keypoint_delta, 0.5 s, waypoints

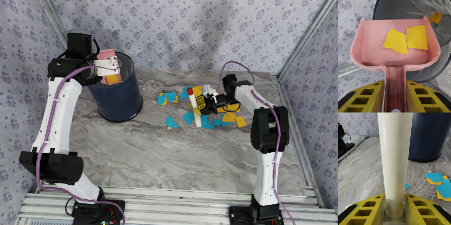R 113 745 516, -95 30 -8, -7 5 100, 23. L -285 546 549, -16 70 70, 18 72 -67, 25. Camera 884, -1 84 55, 100 1 0

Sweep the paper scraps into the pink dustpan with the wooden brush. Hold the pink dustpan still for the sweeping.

R500500505497500527501497481 L539485508437445532459479496
